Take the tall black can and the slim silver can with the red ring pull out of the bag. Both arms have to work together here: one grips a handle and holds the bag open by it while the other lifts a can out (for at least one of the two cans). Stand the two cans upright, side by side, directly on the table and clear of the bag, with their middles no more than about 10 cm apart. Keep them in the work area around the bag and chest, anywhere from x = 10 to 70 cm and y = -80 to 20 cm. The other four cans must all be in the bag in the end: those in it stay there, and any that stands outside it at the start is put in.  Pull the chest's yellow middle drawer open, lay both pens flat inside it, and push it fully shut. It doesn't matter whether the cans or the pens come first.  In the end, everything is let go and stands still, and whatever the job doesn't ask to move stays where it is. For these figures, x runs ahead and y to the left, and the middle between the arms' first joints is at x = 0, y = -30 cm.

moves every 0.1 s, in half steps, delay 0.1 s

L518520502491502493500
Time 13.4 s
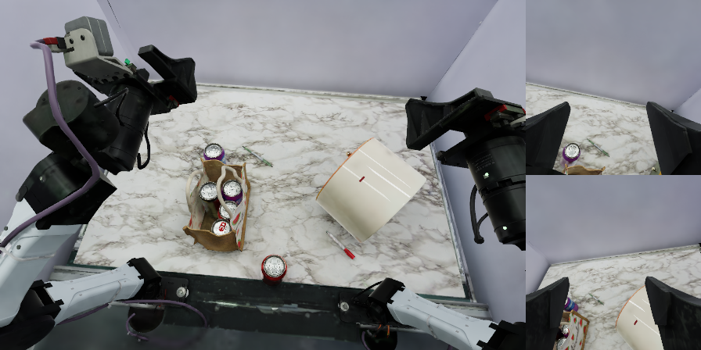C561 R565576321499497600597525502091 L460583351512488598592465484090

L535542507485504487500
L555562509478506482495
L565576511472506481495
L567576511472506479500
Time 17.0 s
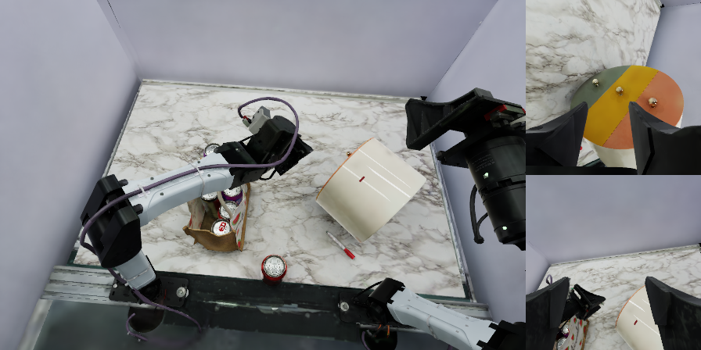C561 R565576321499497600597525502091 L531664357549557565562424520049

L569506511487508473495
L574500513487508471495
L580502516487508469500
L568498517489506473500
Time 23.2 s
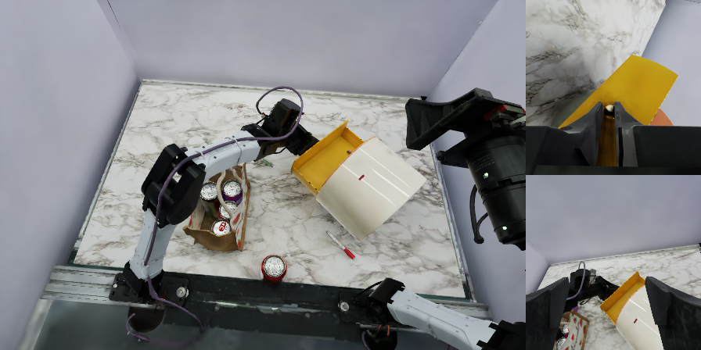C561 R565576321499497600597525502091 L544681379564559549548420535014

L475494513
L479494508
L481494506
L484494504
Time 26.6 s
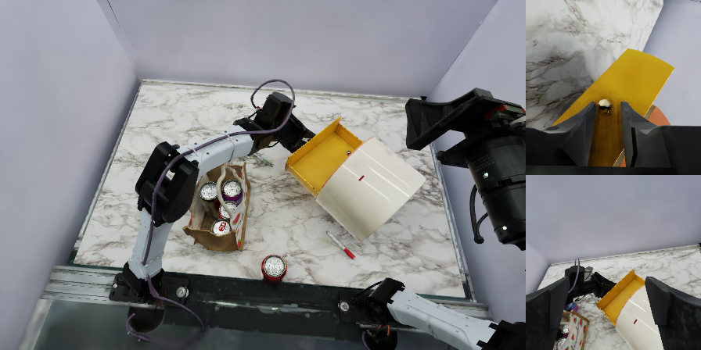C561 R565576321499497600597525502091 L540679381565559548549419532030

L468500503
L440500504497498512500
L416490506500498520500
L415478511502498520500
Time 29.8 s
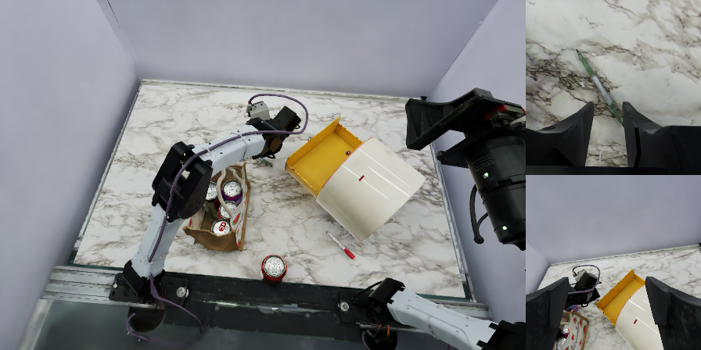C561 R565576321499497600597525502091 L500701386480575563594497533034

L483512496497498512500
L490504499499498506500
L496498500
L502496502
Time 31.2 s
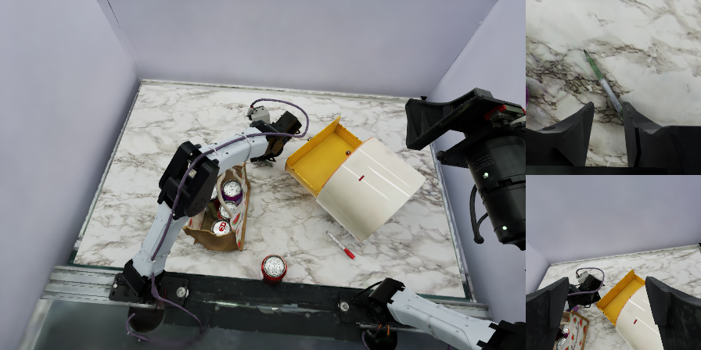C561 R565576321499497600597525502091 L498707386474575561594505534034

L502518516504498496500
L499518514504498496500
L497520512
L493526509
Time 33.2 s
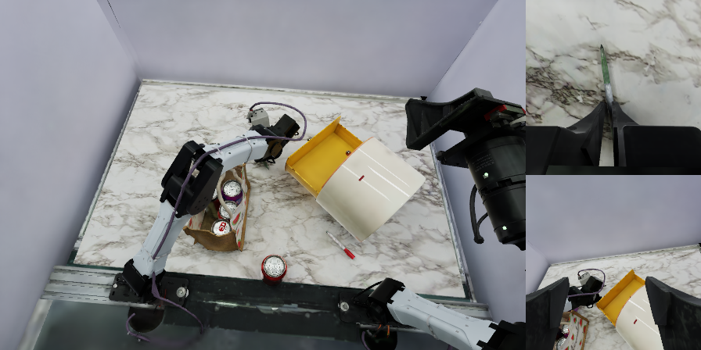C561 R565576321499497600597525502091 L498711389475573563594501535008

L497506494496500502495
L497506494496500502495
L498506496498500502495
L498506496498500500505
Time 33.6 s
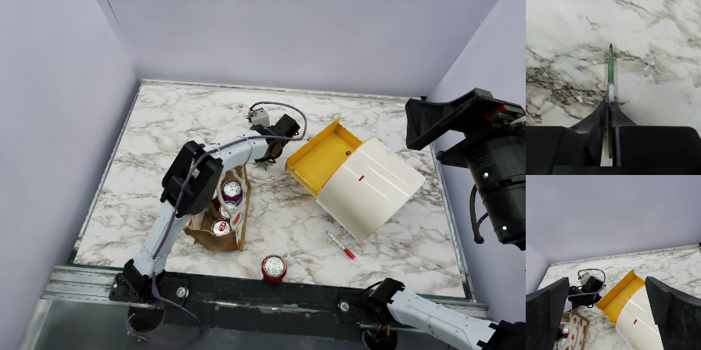C561 R565576321499497600597525502091 L498711389475573563594502535007

L498504496
L498504496
L498504496
L498504496
L498504496
L500504496
L498504496
L497490492496502502500
L495474488494502505500
L506432483492516503500
L522390480492528499500
L546358481495542488500
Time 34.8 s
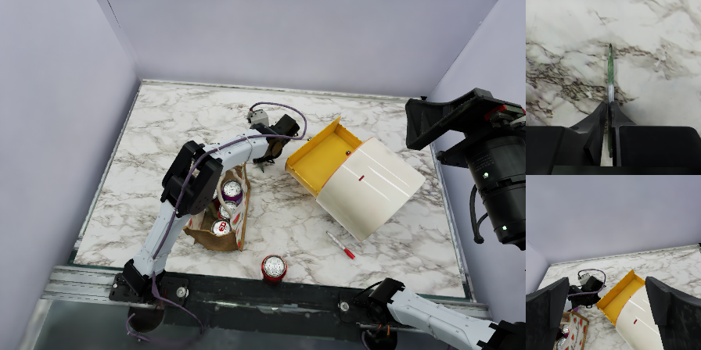C561 R565576321499497600597525502091 L496711386472576559594509533007

L551362491502536482500
L564338494510542475500
L558356500514532475500
L568348493513538473500
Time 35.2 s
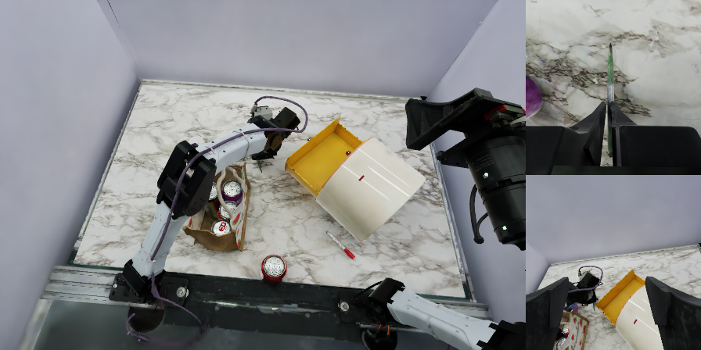C561 R565576321499497600597525502091 L497703383479580556597512519007

L560370498514530475500
L567358489511538473500
L561370492514532475500
L569354485513540473500
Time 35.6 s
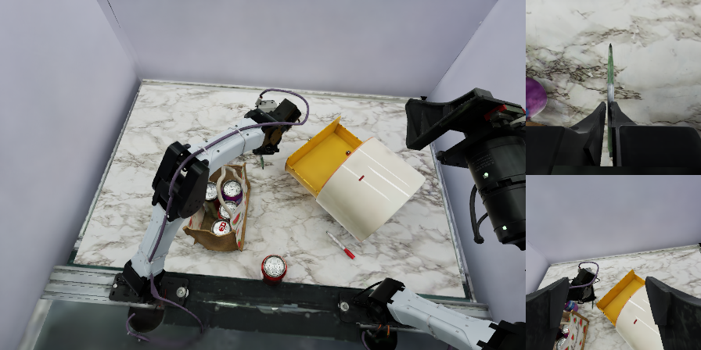C561 R565576321499497600597525502091 L501696382488583555599510507007

L561366488515532472500
L569352483513540471500
L561366488515532472500
L570354481513540471500
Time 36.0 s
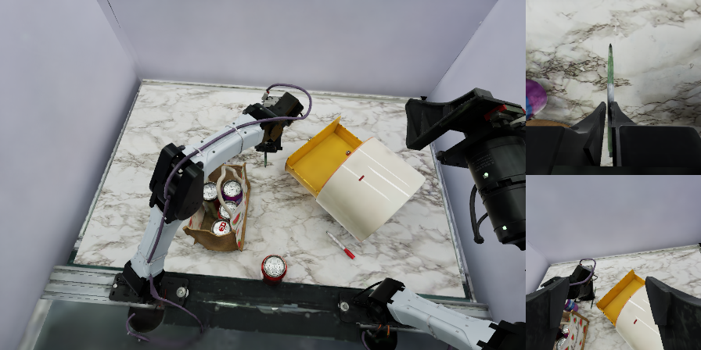C561 R565576321499497600597525502091 L505690380498584554600506494007

L559372484515532472500
L568358475513540471500
L579352470515546466500
L574360476515540468500
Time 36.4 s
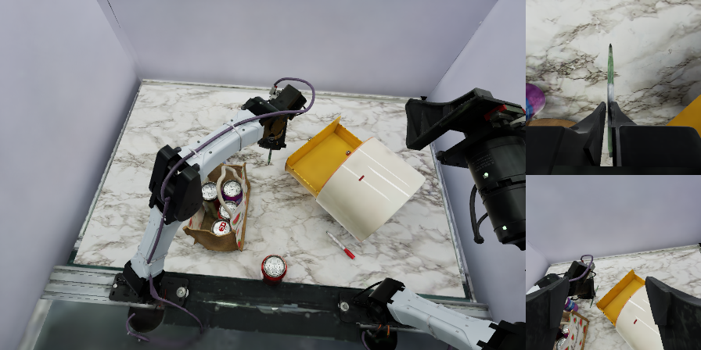C561 R565576321499497600597525502091 L510683378508585551598502481007

L586358471517544466500
L593374464517546466500
L607378461518550464500
L599398466519544466500
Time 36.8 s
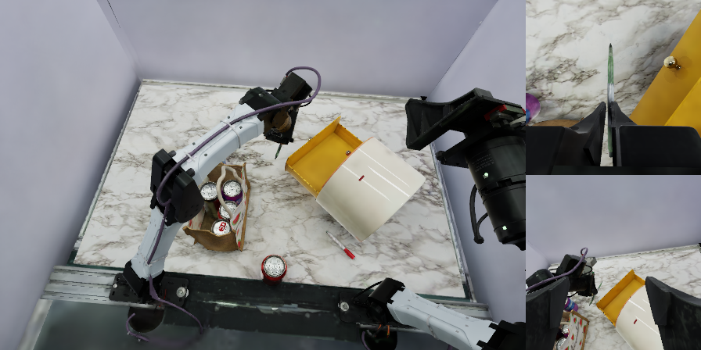C561 R565576321499497600597525502091 L518672375524583550594494465007

L607416465519544466500
L613428466521544466500
L612428477522540464500
L624436473524542461500
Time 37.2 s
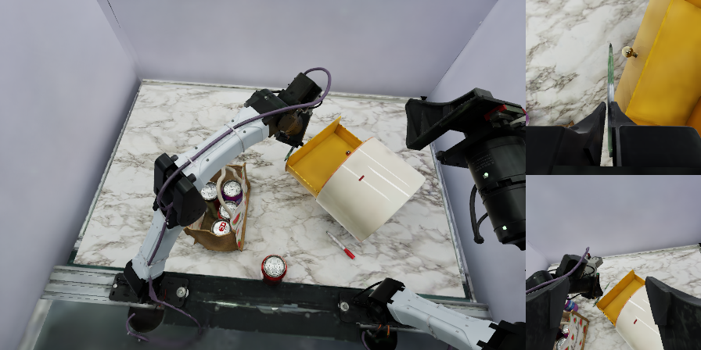C561 R565576321499497600597525502091 L527669370536581546586490450007

L632446469524542457500
L631452467524542457500
L621476464520540462500
L613490462518536464500
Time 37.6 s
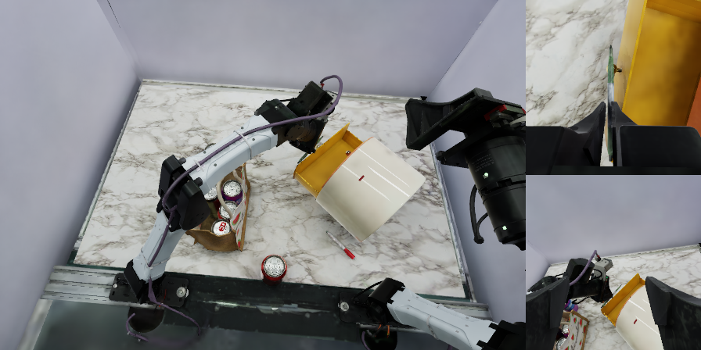C561 R565576321499497600597525502091 L539671366548576543577486438007

L607494467518534464500
L586498471513526471500
L561502472506522481500
L546502477503516486500
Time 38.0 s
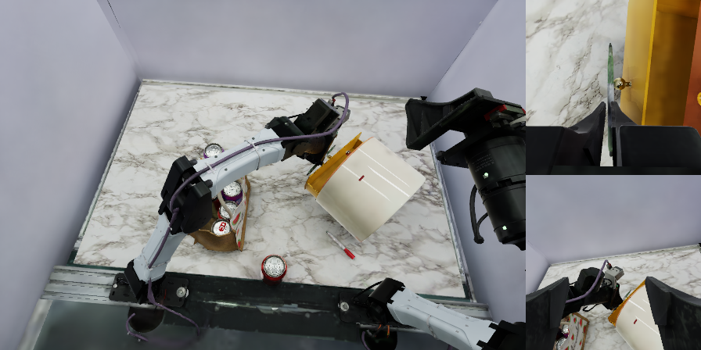C561 R565576321499497600597525502091 L546679363555573539570484430007

L541492484503514486500
L537476486504512483500
L539470488506512483500
L539468490506510483500
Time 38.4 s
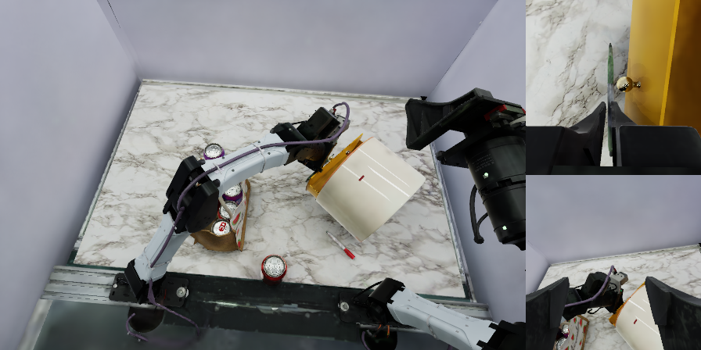C561 R565576321499497600597525502091 L547686361553577536569484430007

L539472490506510483500
L539474490504510483500
L539480492505510485500
L539486492505510485500
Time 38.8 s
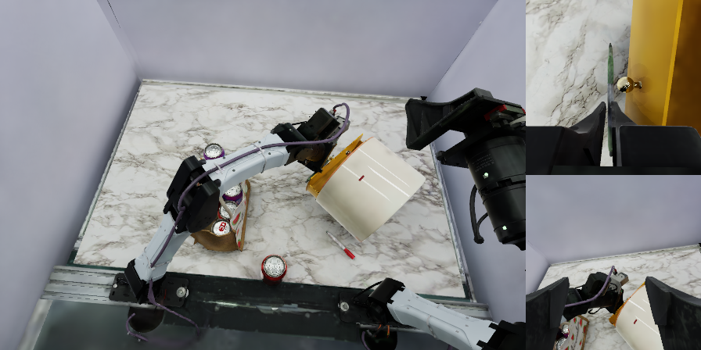C561 R565576321499497600597525502091 L547687361554577535569484430007

L537492492503508488500
L536490494505508487500
L534490495505508489500
L532490497505506489500
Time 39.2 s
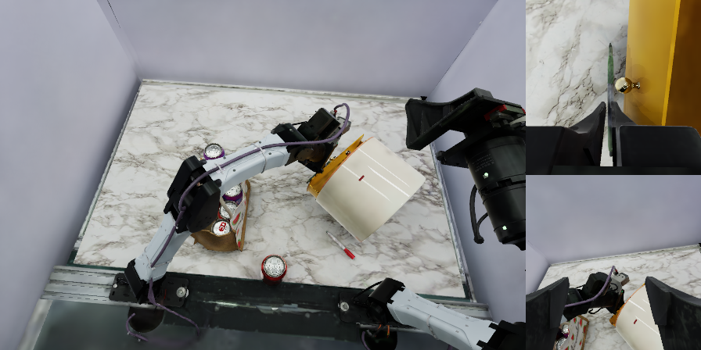C561 R565576321499497600597525502091 L548687360555577533568482429007

L532490497505506489500
L532490497505506489500
L530490497507506489500
L528490497507506491500
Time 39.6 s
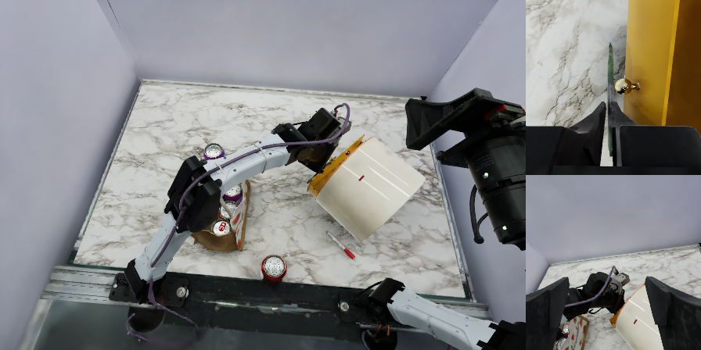C561 R565576321499497600597525502091 L548687360556576532567481428007

L526490497507504491500
L524490498505504493500
L520490500505504493500
L516492500505504493500
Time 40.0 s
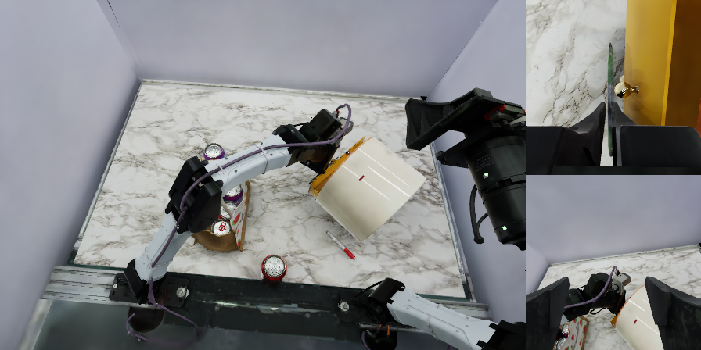C561 R565576321499497600597525502091 L550687360557575532566481428007

L512492503504502496500
L508492503
L506492501
L504492502
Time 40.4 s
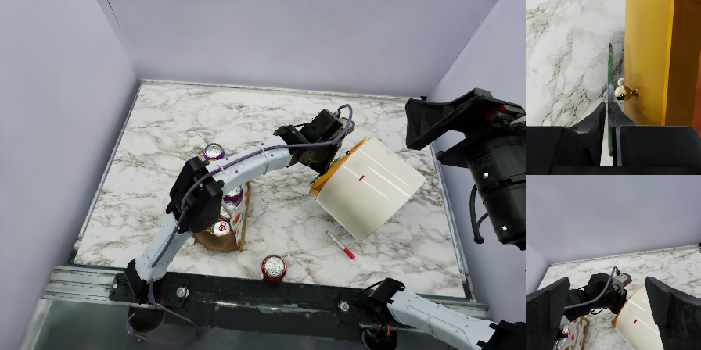C561 R565576321499497600597525502091 L551687360558574533565480427007

L504492500
L492488505
L481484510504502500500
L459474516
L441466514504502504500
L425440497503500508500
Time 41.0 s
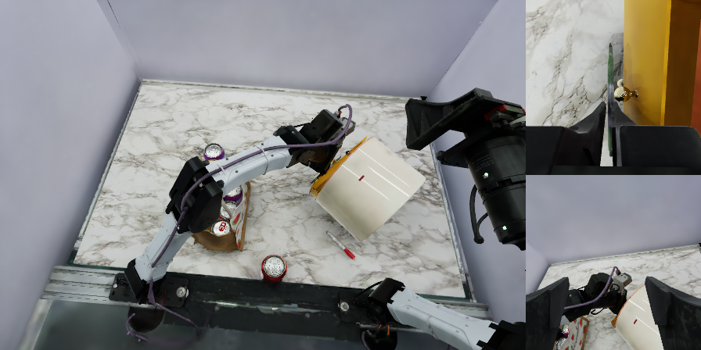C561 R565576321499497600597525502091 L551687360559574533564481426007

L418412480503498510500
L422378460505498508500
L446370463508498499500
L452350459510498495500
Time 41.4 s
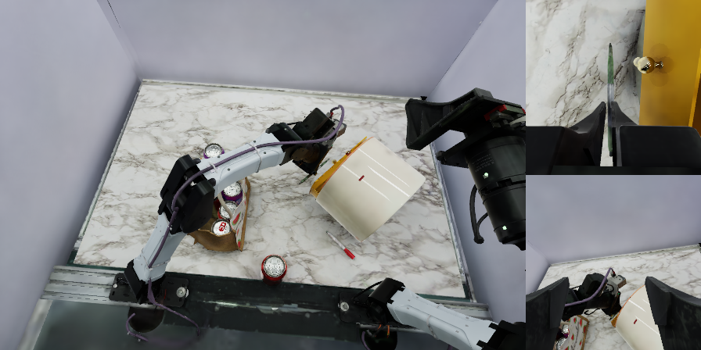C561 R565576321499497600597525502091 L542685359552579532566486427007

L457352452510498495500
L456354440508500497500
L467368455507500493500
L478364460509498489500
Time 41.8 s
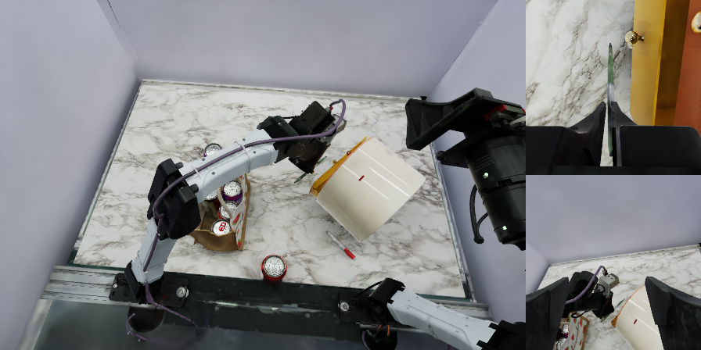C561 R565576321499497600597525502091 L537674353550580533566489426007

L482366466509496487500
L498376462509496485500
L510384457508496483500
L517408454506496483500
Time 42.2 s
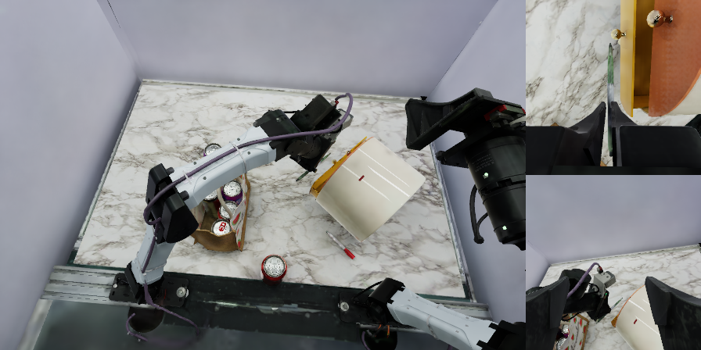C561 R565576321499497600597525502091 L538664349551578535565491425007

L520430458505494485500
L519452466503494486500
L517464474503494488500
L515476486503494488500
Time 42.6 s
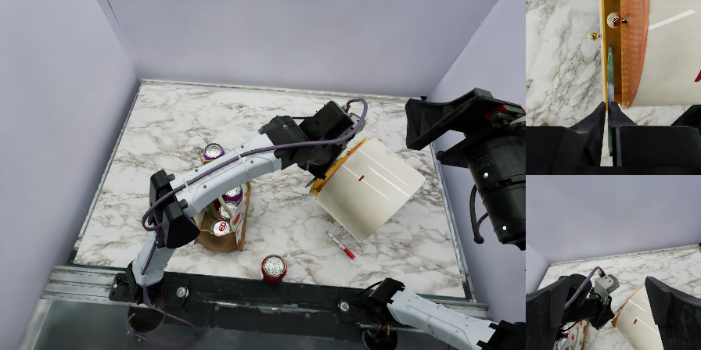C561 R565576321499497600597525502091 L543660342553577535564491424007

L512486495503494488500
L506494499501494488500
L502490502501494488500
L504476504503494486500
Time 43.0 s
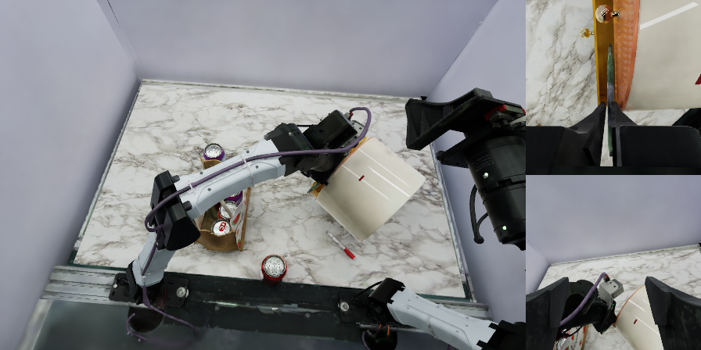C561 R565576321499497600597525502091 L544665341552578535564491424007

L504466504504494483500
L504464504502494484500
L504466500503496486500
L504458500502496484500
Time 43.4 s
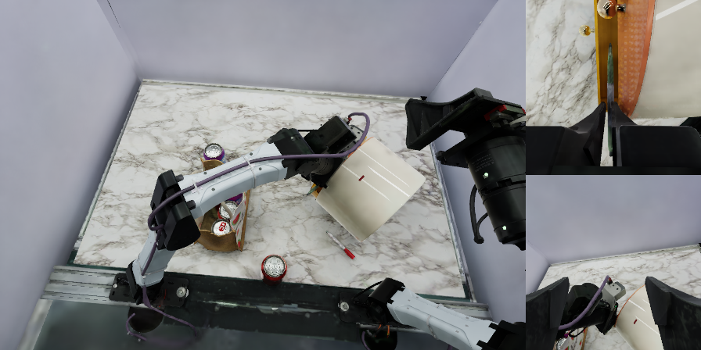C561 R565576321499497600597525502091 L544669341551578535565492424007

L504456500502496484500
L504454498502496484500
L502452498502496484500
L502450498500496484500
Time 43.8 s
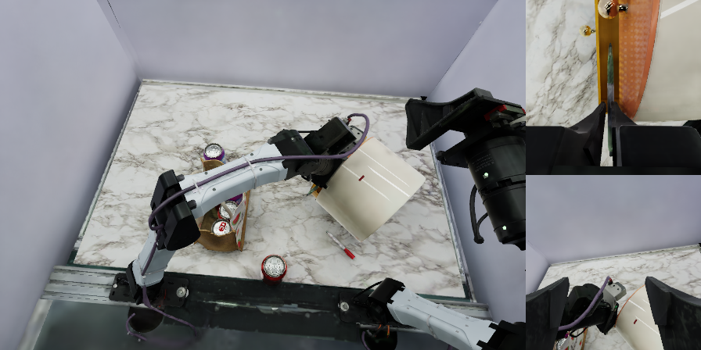C561 R565576321499497600597525502091 L544670342551578536565492425007

L502450496500498484500
L502450496501498486500
L502452496503498486500
L500460496503500490500
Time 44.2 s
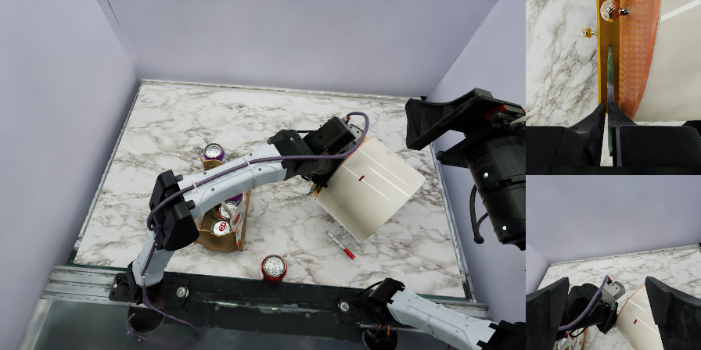C561 R565576321499497600597525502091 L545668342553577537566491426007

L500476498501500494500
hold
L500514498
L500518498
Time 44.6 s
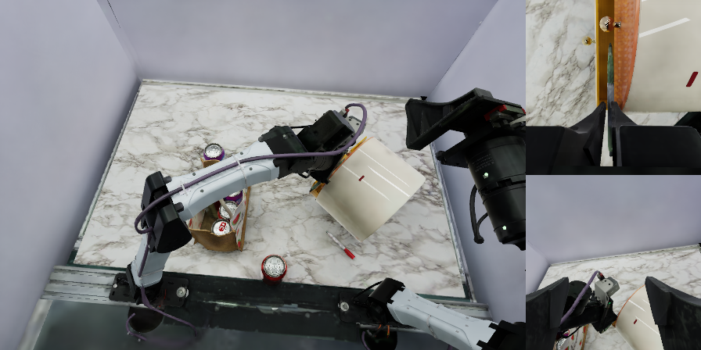C561 R565576321499497600597525502091 L545661342557573539566488426007

L500518500
L498518500
L498516500
L498516500
L500516500
L498516500
L498514500
L498508500
hold
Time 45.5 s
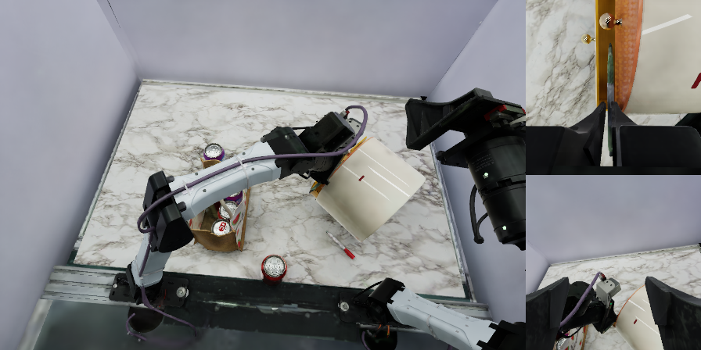C561 R565576321499497600597525502091 L545663342556574538566488426007

hold
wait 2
L504504504
L507510505502502498500
L509524505
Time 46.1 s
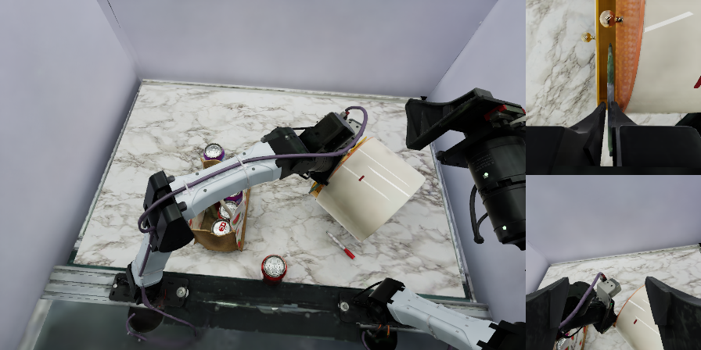C561 R565576321499497600597525502091 L545664341555574538566488426007

L511534507502502496500
L508544503
L506542503502502496500
L510518503503502494500
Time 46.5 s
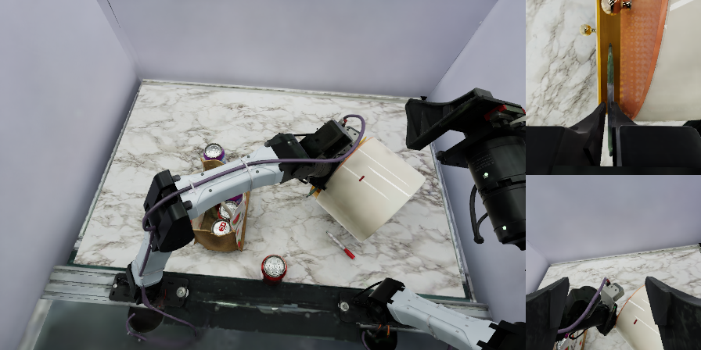C561 R565576321499497600597525502091 L544672341553577537566490426007

L512492503503502490500
L514480503505502487500
L515480505505502487500
L511480507505502487500
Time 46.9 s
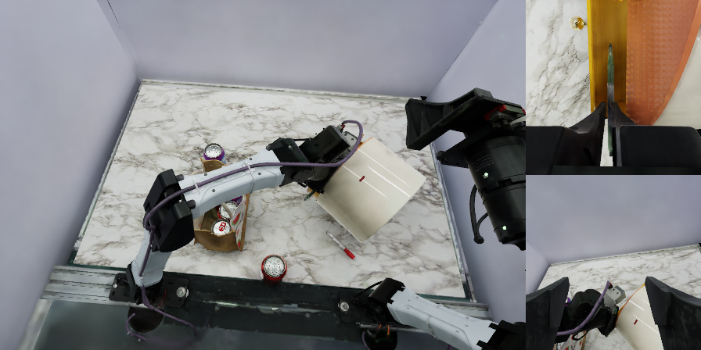C561 R565576321499497600597525502091 L543675341552578536567490426007

L505478514503502490500
L498476518503504490500
L490474525503504492500
L480474538503502492500
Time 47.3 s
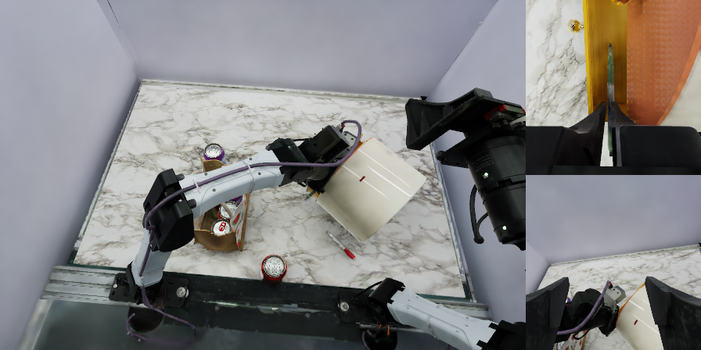C561 R565576321499497600597525502091 L544676342554577535565489425007

L469474549505502493500
L458474559506500495500
L450472563508500495500
L448468564508500495500
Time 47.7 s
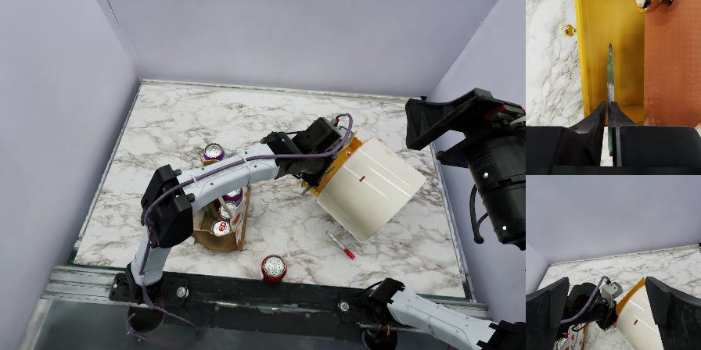C561 R565576321499497600597525502091 L541676347555577533564486424007

L448466562508500495500
L453466557508498495500
L455466553508498495500
L460468544508498495500
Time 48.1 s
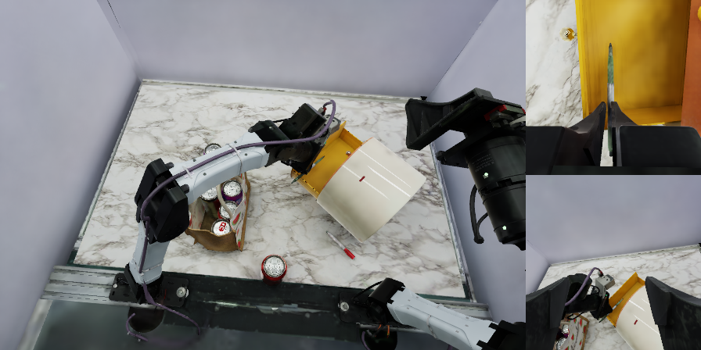C561 R565576321499497600597525502091 L535676355555577534565486425007

L464468538508498497500
L473468527508500497500
L480468518508500497500
L485468512508500497500
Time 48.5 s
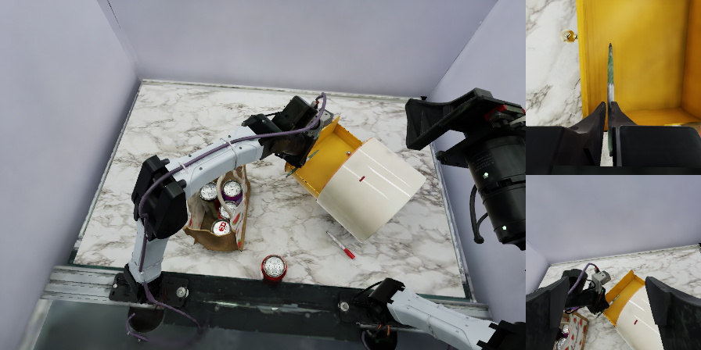C561 R565576321499497600597525502091 L532676359555576534566486426007

L485468512508498497500
L499468512506498497500
L513470513504498498500
L536470516500496498500
L556478518498496500500
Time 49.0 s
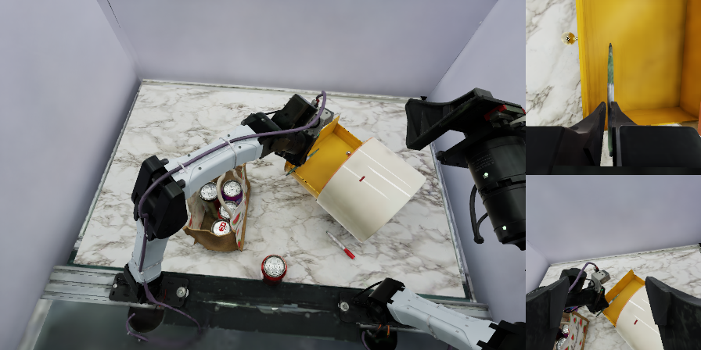C561 R565576321499497600597525502091 L533673360556575535565487425007

L570504515492496503500
L571526505487496507500
L574532497490498501500
L576526494493496495500
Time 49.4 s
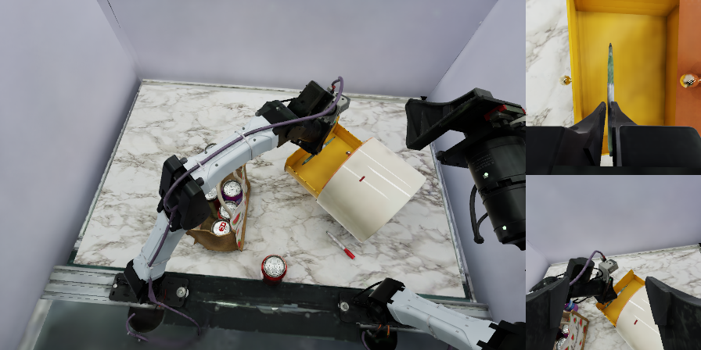C561 R565576321499497600597525502091 L545669365559572536564485425007

L555540484493496495500
L543544484495496492500
L522554484496496496500
L513550489
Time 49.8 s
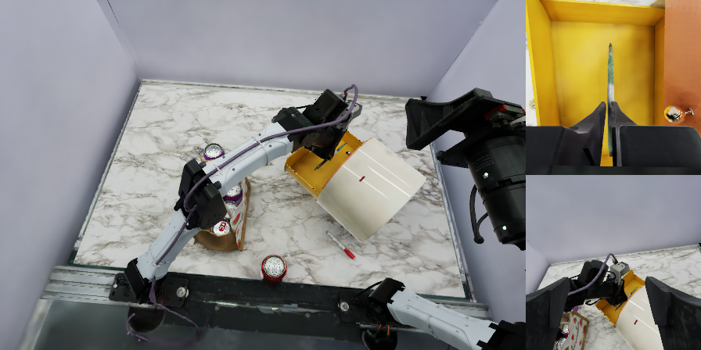C561 R565576321499497600597525502091 L552677363559573533564482425007

L510512495503496494500
L516470502509496487500
L512468501507496489500
L508476497505496491500
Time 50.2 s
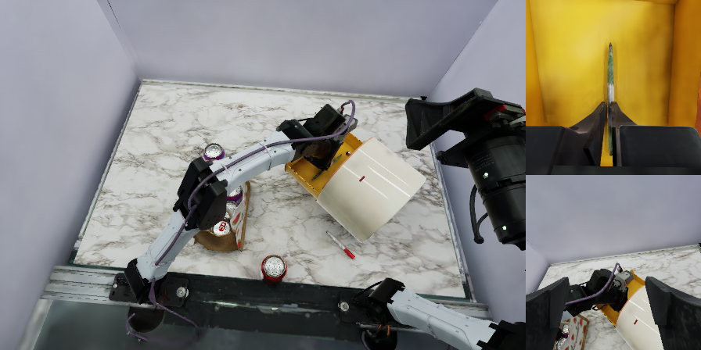C561 R565576321499497600597525502091 L552686362558576531564481426007

L506484495503496494500
L503484494503496494500
L501490494504496496500
L501496492
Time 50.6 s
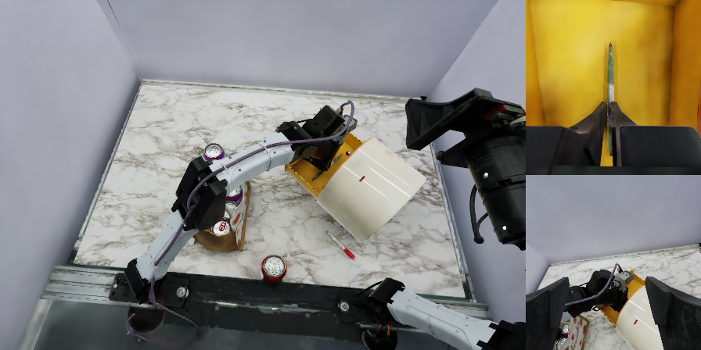C561 R565576321499497600597525502091 L553687362559574532564481426007

L501498492
L501498492
L501498492
L501498492
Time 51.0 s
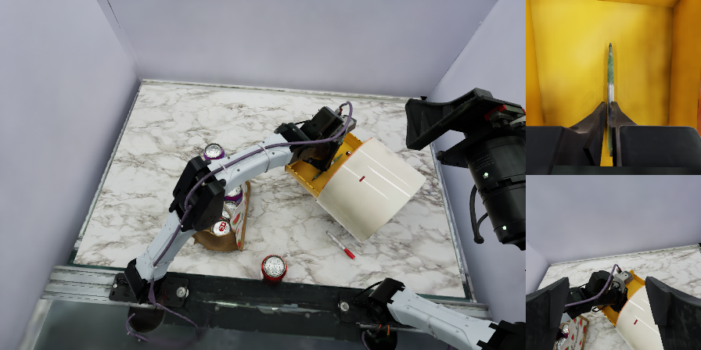C561 R565576321499497600597525502091 L553686362560573532564481425007

L501498492
L501498492
L499498494
L498498496
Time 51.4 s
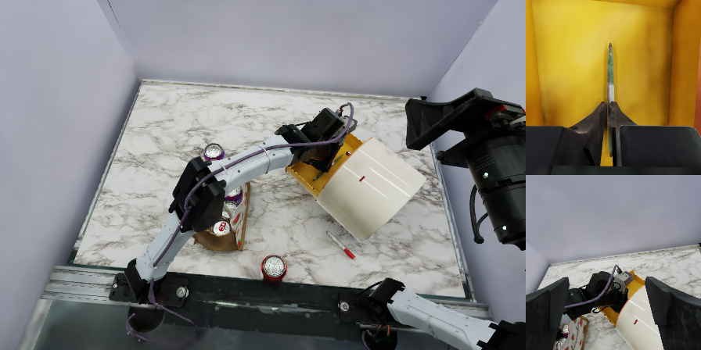C561 R565576321499497600597525502091 L553686362560573534565481426007

L496498498
L496498498
L496498498
L496498498
